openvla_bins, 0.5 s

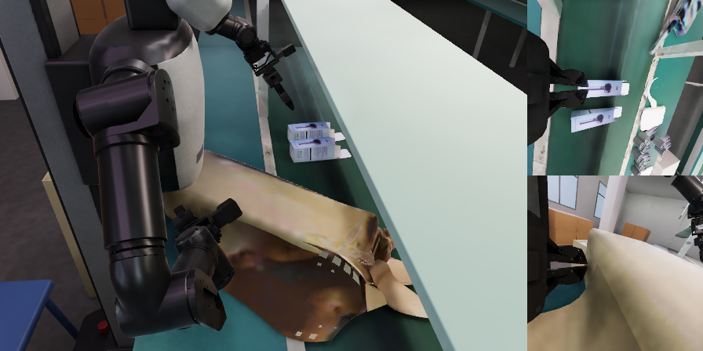R -235 107 1141, -34 -19 92, 47 82 34, 3. L 110 -267 1559, 56 74 39, 16 36 -92, 3. Camera 818, 0 -81 -58

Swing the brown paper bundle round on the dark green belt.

129 124 133 128 131 131 9 128 128 128 128 128 128 9
